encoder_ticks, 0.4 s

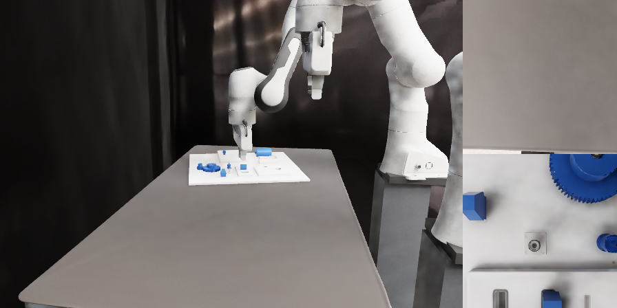R joints 6 27 0 -130 0 156 37, 528 -195 64, -1 0 -100, 25 -97 0, 21. L joints 1 -38 0 -159 -1 121 45, 331 255 315, 1 -2 -100, 3 -100 2, 78. Camera 381 1052 374, 14 -96 -23, -99 -15 0
2114,2351,2047,572,2049,3824,2465,21,2057,1612,2052,239,2038,3427,2561,78

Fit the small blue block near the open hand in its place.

2143,2367,2051,625,2046,3785,2500,26,2057,1612,2052,239,2038,3427,2561,78
